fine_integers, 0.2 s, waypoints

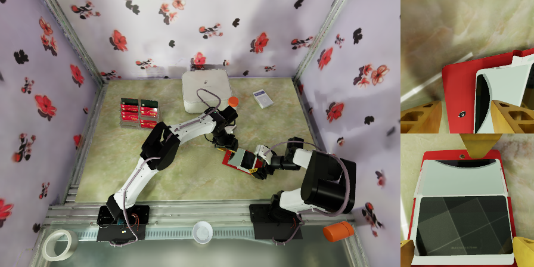R 216 -250 23, 30 69 -66, 92 -40 0, 84. L 279 -143 22, -19 -42 -89, -35 -81 47, 41. Camera -113 -2 851, 50 -1 -86, -1 -100 0
21575,-25049,2294,-21032,-13832,-9471,8433,27935,-14257,2171,26105,-5410,-1461,4123

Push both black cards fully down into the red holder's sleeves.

21086,-25387,2561,-21580,-14207,-8690,7768,27853,-14152,1374,26157,-5422,-1534,3995
